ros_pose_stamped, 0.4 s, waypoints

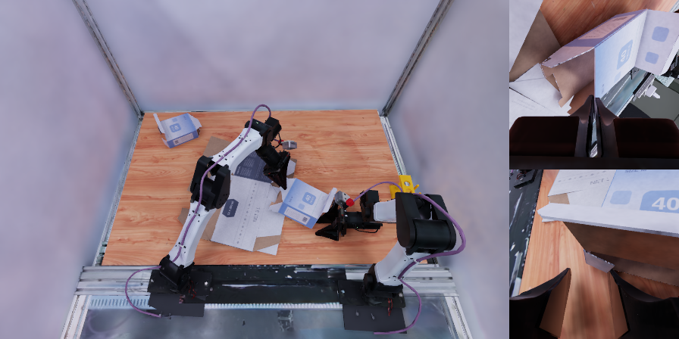R 209 -153 25, 4 98 -18, 95 -9 -29, 48. L 334 -28 90, -33 -63 -70, -31 -63 71, 2. Camera -146 34 953, 53 5 -85, 6 -100 -2
right_pose: {position: {x: 0.2090, y: -0.1534, z: 0.0247}, orientation: {x: -0.627, y: -0.443, z: -0.391, w: 0.507}}
right_gripper: {position: 0.0482}
left_pose: {position: {x: 0.3338, y: -0.0278, z: 0.0902}, orientation: {x: 0.898, y: -0.211, z: -0.095, w: 0.373}}
left_gripper: {position: 0.0025}

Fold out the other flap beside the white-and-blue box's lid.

right_pose: {position: {x: 0.2046, y: -0.1563, z: 0.0320}, orientation: {x: -0.606, y: -0.469, z: -0.408, w: 0.497}}
right_gripper: {position: 0.0478}
left_pose: {position: {x: 0.3292, y: -0.0325, z: 0.0893}, orientation: {x: 0.900, y: -0.207, z: -0.098, w: 0.371}}
left_gripper: {position: 0.0000}
